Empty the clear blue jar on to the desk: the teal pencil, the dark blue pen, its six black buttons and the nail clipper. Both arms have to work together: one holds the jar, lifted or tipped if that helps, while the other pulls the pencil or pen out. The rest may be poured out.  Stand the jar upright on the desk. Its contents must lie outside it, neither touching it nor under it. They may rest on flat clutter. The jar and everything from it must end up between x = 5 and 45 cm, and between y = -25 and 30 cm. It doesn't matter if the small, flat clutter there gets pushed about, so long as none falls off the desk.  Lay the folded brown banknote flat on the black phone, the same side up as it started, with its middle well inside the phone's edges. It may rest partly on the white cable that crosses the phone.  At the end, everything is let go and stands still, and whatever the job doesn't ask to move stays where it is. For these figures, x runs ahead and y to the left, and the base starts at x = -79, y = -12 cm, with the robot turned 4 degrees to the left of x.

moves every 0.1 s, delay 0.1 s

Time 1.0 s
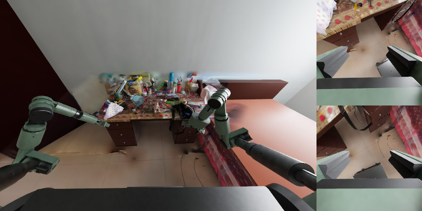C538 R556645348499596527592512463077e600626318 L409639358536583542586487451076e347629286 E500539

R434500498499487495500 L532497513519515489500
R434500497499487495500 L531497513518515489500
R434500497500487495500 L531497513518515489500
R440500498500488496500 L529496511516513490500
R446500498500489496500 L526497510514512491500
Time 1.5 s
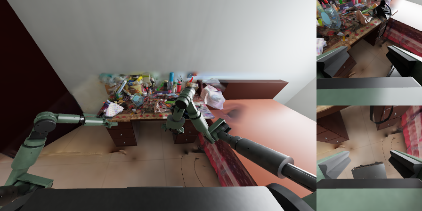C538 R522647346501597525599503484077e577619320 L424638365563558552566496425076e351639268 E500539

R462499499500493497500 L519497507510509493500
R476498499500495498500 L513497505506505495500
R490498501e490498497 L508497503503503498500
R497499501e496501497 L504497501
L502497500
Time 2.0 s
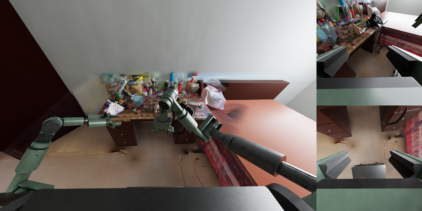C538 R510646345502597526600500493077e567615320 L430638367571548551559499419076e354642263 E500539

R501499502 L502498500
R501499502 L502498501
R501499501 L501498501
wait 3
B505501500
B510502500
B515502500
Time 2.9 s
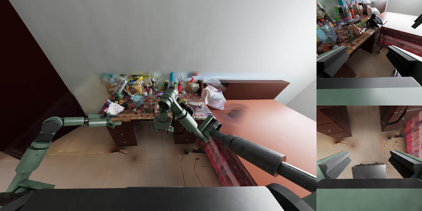C538 R510647345502597526600500493077e566615320 L430637368571548551559499419076e354642264 E500539

B518503500
B520503500
B520504500
B520504500
B520504500
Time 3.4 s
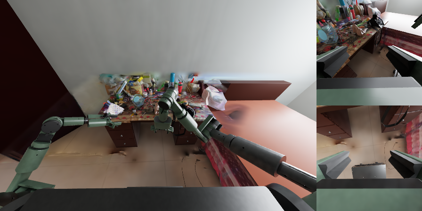C538 R510639350501597526600500494077e567608325 L430630371571548552560499420076e356634265 E500539

B520504500
B520504500
B520504500
B520503500
B520503500
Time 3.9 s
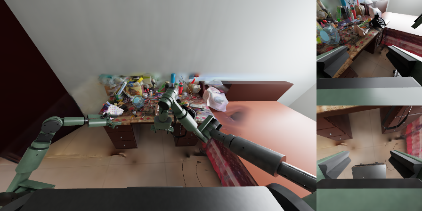C539 R511643348501597526600500494077e567611322 L431634368571548552560499420076e356638263 E500539

B520503500
B520504500
B520504500
B520504500
B520504500
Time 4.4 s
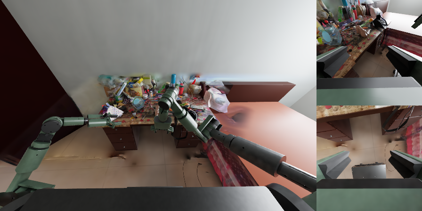C538 R511641348502597526600500494077e567609323 L430632370571548552559499419076e355636265 E500539

B520503500
B520503500
B520503500
B520504500
B520504500
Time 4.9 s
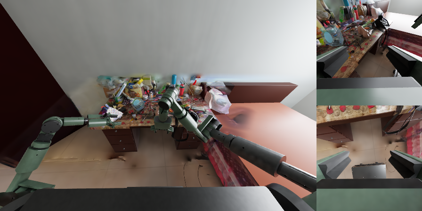C539 R512643349502597526600500493077e568611323 L432633371571548551559499419076e356638266 E500539

B519504500
B519504500
B519504500
B520504500
B520503500
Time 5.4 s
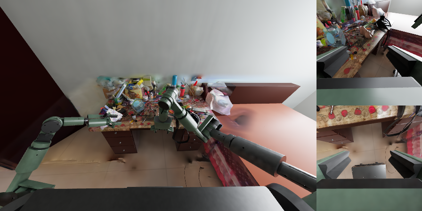C538 R510639346502597526600500493077e566607320 L430630368571548551559499419076e354634264 E500539

B520503500
B520503500
B520504500
B520504500
B520504500
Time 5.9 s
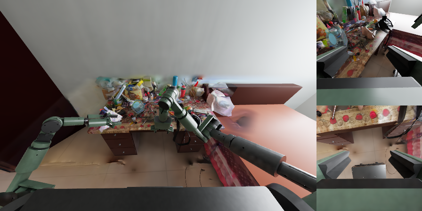C539 R509640347502597526600500493077e565609322 L429631369571548551559499419076e353636265 E500539

B520504500
B520504500
B520504500
B520503500
B520503500
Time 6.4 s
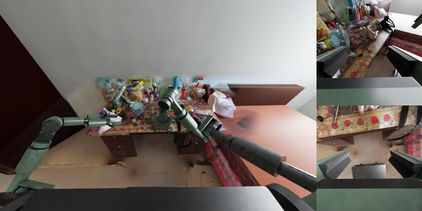C538 R508642347502597526600500493077e564610321 L428633369571548551559499419076e352637265 E500539

B520503500
B520504500
B520504500
B520504500
B520504500
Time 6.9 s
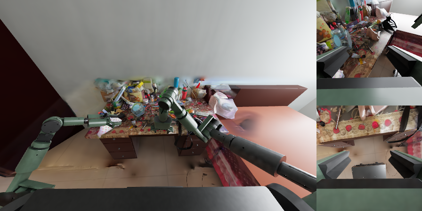C538 R509640350502597526600500493077e566609324 L429631372571548551559499419076e353635268 E500539

B520503500
B520503500
B520503500
B520504500
B520504500
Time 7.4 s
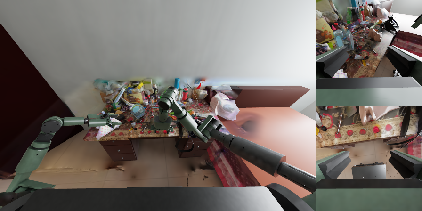C538 R505645347502597526600500493077e561613321 L425635369571548551559499419076e349640265 E500539

B520504500
B520504500
B520504500
B520504500
B520504500
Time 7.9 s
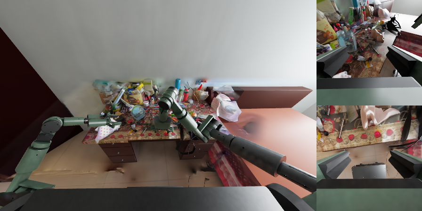C538 R511640348502597526600500493077e567608323 L431631371571548551559499419076e355635266 E500539

B520503500
B520503500
B520503500
B519504500
B519504500
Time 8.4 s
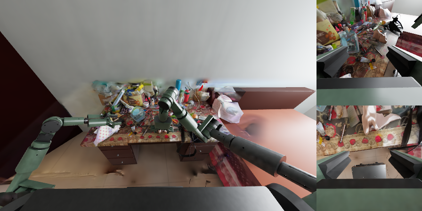C539 R510641349502597526600500493077e566610323 L430632371572548551558499419076e354636267 E500539

B519504500
B520504499
B520503500
B520503500
B520503500
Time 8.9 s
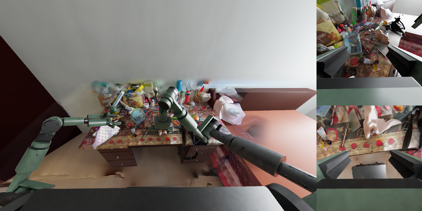C539 R507639348502597526600500493077e563608322 L427630370571548551559499419076e351634265 E500539

B520504500
B520504500
B520504500
B520504500
B520504500
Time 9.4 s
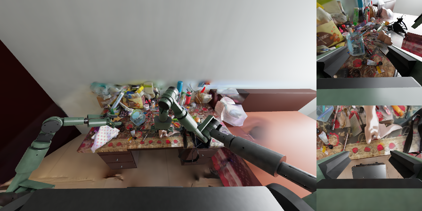C538 R509642352502597526600500493077e565611327 L429633374571548551559499419076e353637270 E500539

B520504500
B520504500
B520503500
B520503500
B520503500
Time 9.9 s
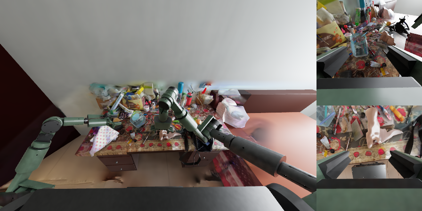C537 R508638351502597526600500493077e565606325 L428629373571548551559499419076e353633268 E500539

B520504500
B520504500
B520504500
B520504500
B520504500
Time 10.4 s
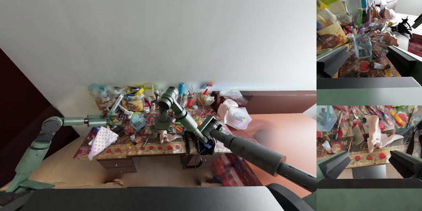C538 R507638345502597526600500493077e564606319 L428628368572548551558499419076e352633263 E500539

B520503500
B520503500
B520503500
B520504500
B520504500
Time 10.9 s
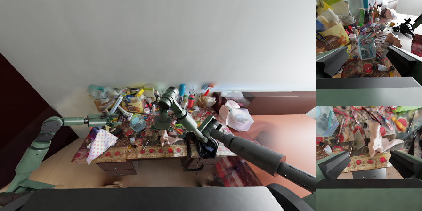C538 R513642351502597526600500492077e570610324 L434632373572548551558499419076e357637269 E500539

B520504500
B520504500
B520504500
B520504500
B520503500
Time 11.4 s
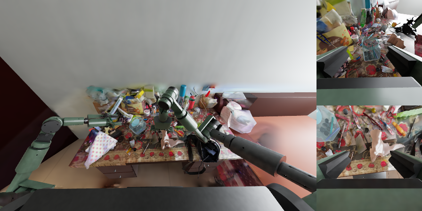C538 R508642349502597526600500493077e564610323 L428633370571548551559499419076e352637266 E500539

B520503500
B520503500
B520504500
B519504500
B519504500
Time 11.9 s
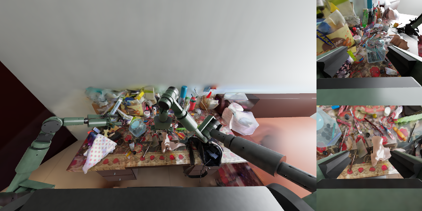C539 R515639348502597526600500493077e571608322 L435630370571548551559499419076e359634265 E500539

B519504500
B520504500
B520504500
B520503500
B520503500
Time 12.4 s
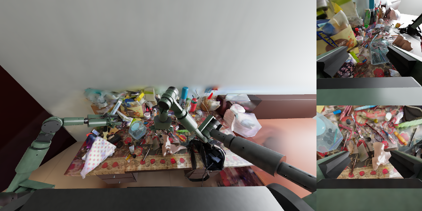C538 R510639349502597526600500492077e566607323 L430629372572548550558499418076e353634268 E500539

B520503500
B515503500
B510502500
B506502500
hold
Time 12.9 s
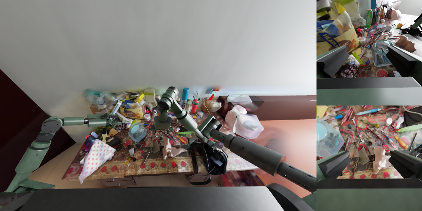C538 R509640348502597526600500493077e565609322 L429631370571548551559499419076e354636265 E500539

hold
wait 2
R496504500499499500500 L505502500500498500500
R492509499497497500500 L510504501
R484519499494492500500 L518508502501496500500
R477526497492489500500 L524510504501494500500
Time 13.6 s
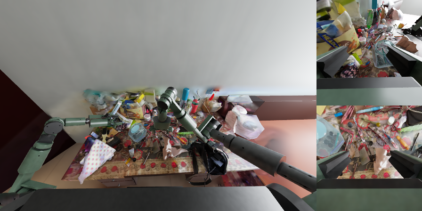C538 R504641349501598522600500498077e563606322 L431629373569548554561500421076e357635267 E500539

R472531496491488499500 L528512503500493500500
R470534496490486499500 L529513504500493500500
R471531496490487499500 L528513504500494500500
R474528496491489499500e481495492 L527511503500494499500
R481519497494492500500e485497493 L520508502500495500500
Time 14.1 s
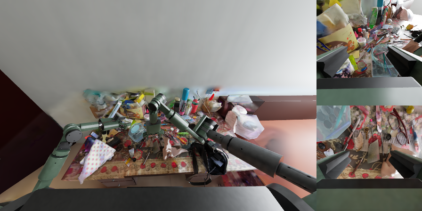C538 R490658347500600504597499522077e558605320 L446635375563547562570501429076e373640263 E500539

R488512497496495500500 L514506501500497500500
R495506499498498500500 L506503501e500500499
R498501500 Le494499501
hold
hold
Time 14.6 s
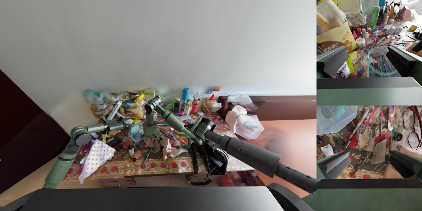C538 R488661346500600501597499526077e554604318 L449637375561547564572500431076e378642261 E500539

hold
hold
L502503502500500500460
L504507503500500500460
L506513505500500500460
L509518506500500500479e497500498
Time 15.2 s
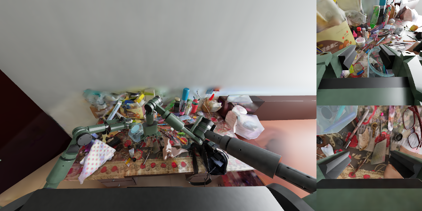C538 R488661346500600501597500526077e554604318 L451640377561547564572500431030e378642260 E500539

L506517504e493499497
L502514501500500500505
L501510500
L500506500
L500502500e494499501
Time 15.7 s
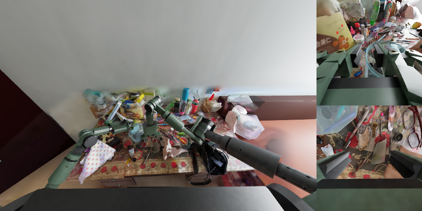C538 R488661346500600501597500526077e554604318 L453647378561547564572500431026e377642259 E500539

Le494499502
hold
hold
hold
L500501500500500500474
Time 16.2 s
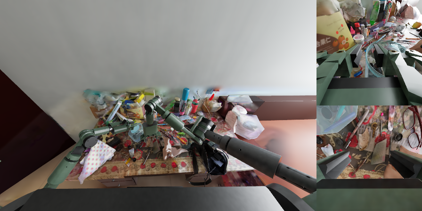C538 R488661346500600501597500526077e554604318 L453646378561547564572500431026e376642259 E500539

L500500500500500500474
L500500500500500500483
L500501500500500500495
L500500500500500500495
L500500500500500500495
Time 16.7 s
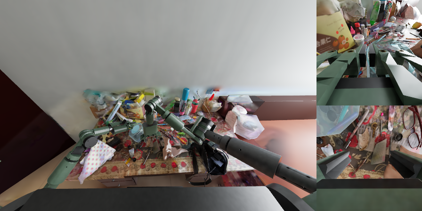C538 R488661346500600501597500526077e554604318 L453646378561547564572500431005e376642259 E500539

hold
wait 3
R500500500500500500472 L500495500
R500500500500500500472 L500490500
R498504501500500500479 L494483501
R496508502 L489476503
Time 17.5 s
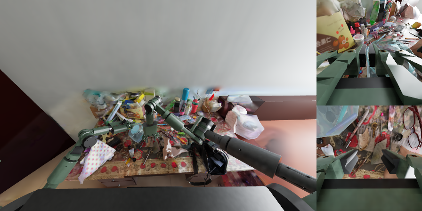C538 R487662347500600500597500526042e553604318 L452644377561548563572500431005e374641260 E500539

R493516503500500500506 L479477505
R490522504 L470480506
R489524505 L475487505
R489524505 L484492504
R492517504500499500500 L493496502
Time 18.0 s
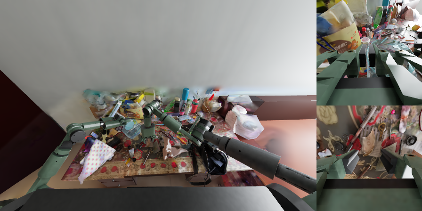C538 R482672349499600500597501525047e551603316 L441635380561548564572500431005e366638265 E500539

R495510502 L498498500
R498504501 Le495498502
Le495498502
hold
hold
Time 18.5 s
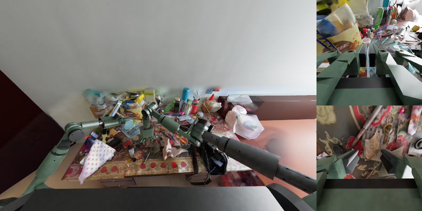C538 R481675349499600500597501526047e549603316 L440635380561547564572501431005e364638266 E500539

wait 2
R501503501
R502505501
R502509501
R502513502
R502512501
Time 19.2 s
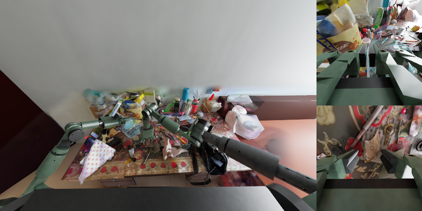C538 R481678350499600500596501527047e549603315 L440634380561547564572500431005e364638266 E500539

R501510500
R500507500
R500505500
hold
hold
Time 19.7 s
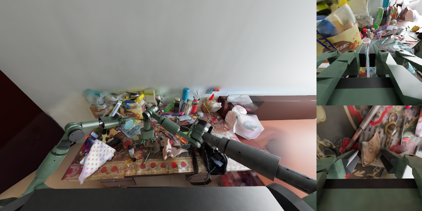C538 R481680350499600500596501526048e550604315 L440634380561547564572500431005e364638266 E500539

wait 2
R500500500499500499494
R500500500499500499494
R500500501500500500488
R501500500500500500488
R502501499500500500488
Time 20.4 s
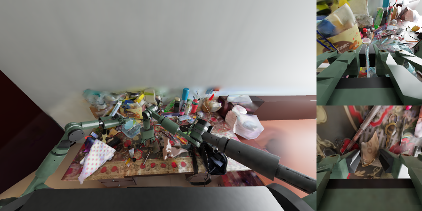C538 R481680350499600500596501526037e549603315 L440634380561547564572500431005e364638266 E500539

R501500499500500500488
R501500500500500500494
R501500500500500500494
R500501500500500500494
R500501500500500500504
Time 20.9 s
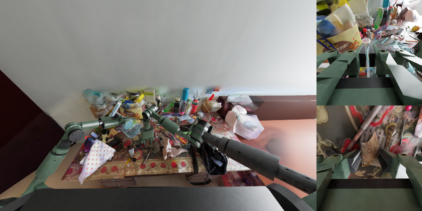C538 R481680350499600500596501527037e550603315 L440634380561547564572500431005e364638266 E500539

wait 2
R500494499
R500487500
R504474504
R508463507
R516454514 L503498500500502504495
R522450519 L506496499500503508495
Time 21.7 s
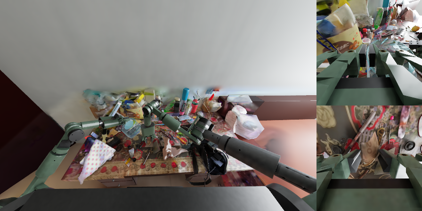C538 R485666352500600500596500528037e553601320 L440635379561549563572501430005e364636270 E500539

R532458522500497500500 L512491499503507515495
R538467523500493500500 L518488498504510521495
R548482524500489500500e531504514 L521488498506512525495
R554493524500486500500e537511510 L524489497508514527495
R558499523500487500500 L526493496510514527495
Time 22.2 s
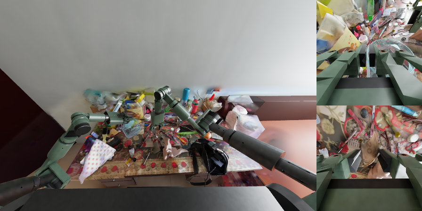C538 R506651365500600500590500543037e566598329 L450631377549566556551530420005e367630292 E500539

R558498524500486500500 L527496496511514526495
R558498525500485500500 L527503494512513526495
R558497524500485500500 L527506493513513526495
R558498523500485500500e539504504 L528512491514514525495
R559499523500485500500e537504502 L529514492515514524495
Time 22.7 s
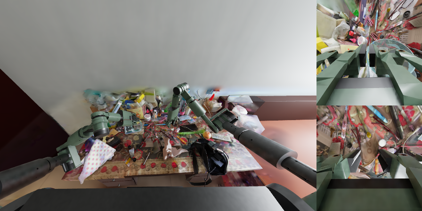C538 R536650377500600500573500568037e589600334 L464633374530572562507563423005e378621311 E500539

R558505519500483500500 L528520490516513523495
R559509517500481500500 L528523489518513522495
R559513515500479500500 L528521487519514521496
R559516513500478500500 L527517487520514521496
R560517512500478499500 L526518486521514520496
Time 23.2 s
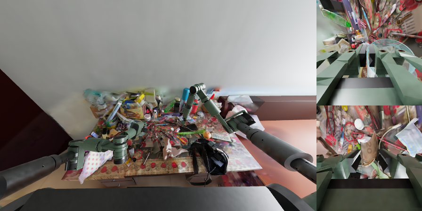C538 R566655386499600500542500591037e611601333 L478644368520560578461578450005e389620314 E500539

R560517511500477499500e540504488 L527519485522514519496
R554515510500479500500e534503488 L526521484523514518496
R549514509500483500500 L525521483523514517496
R534510507500488500500 L522517485522512514496
R522506505500493500500 L520514486520511511496
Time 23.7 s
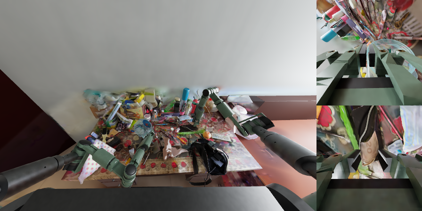C538 R592662392500600500508500600037e628601329 L492654361526531591430571496005e397621313 E500539

R510503502500496500500 L514508490515508508496
R503501500 L508504494510505505496
L504501497504502502496
Re497504498
Re497504498
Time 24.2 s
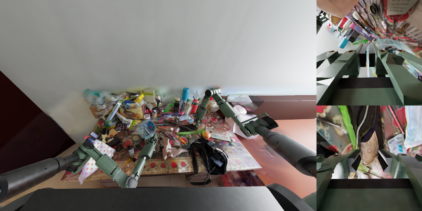C538 R594663392501600500503500600037e631601329 L495658357532520593425565512005e401622311 E500539

hold
hold
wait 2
R499504501 L500500501498500501496
R498509502 L500500502495500503496
R497518503 L501499503489498504496
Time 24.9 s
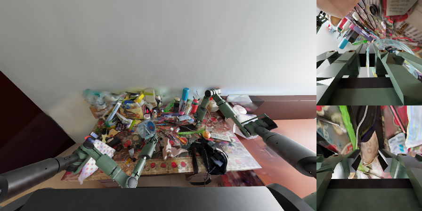C538 R594665392500600500504500600037e630602328 L496658357532524592423564510005e401621312 E500539

R496526505 L501498504484497505496
R496525503 L501496504481497506496
R497520502 L502495504479497507496
R499514501 L503493504480497506496
R500511500e495508495 L502492503482498505496
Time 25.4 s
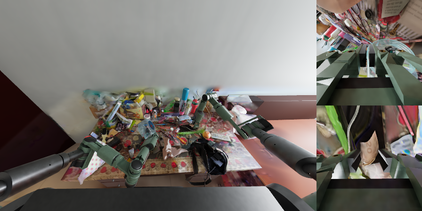C538 R592675394500600500504500600037e627605327 L496656360521556580417553485005e405617317 E500539

R500508500e495507496 L502494501487499503496
R499505499 L502495501492499502496e508487511
R500502500 L501498500496499501496e505491508
L501498500
hold
